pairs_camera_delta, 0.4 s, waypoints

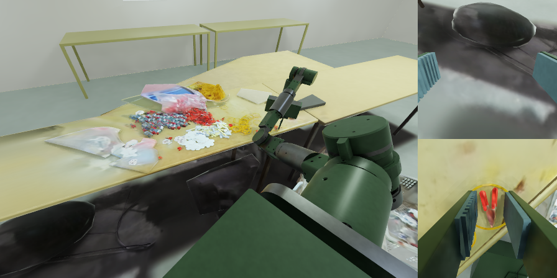R 359 -71 958, -1 75 66, 89 31 -33, 24. L -693 559 559, -55 14 82, 71 -44 55, 86. Base. Head -45 42. Camera 590, 1 -75 -66

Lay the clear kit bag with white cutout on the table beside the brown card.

R: position x=+17 y=-4 z=-52 rotation rx=+0.1 ry=-0.9 rz=-0.1 grip=+42 | L: position x=+0 y=+0 z=+0 rotation rx=+0.1 ry=+0.0 rz=+0.0 | base forward=+0 left=+0 turn_left=+0.2 | head pan=+0.1 tilt=+0.0
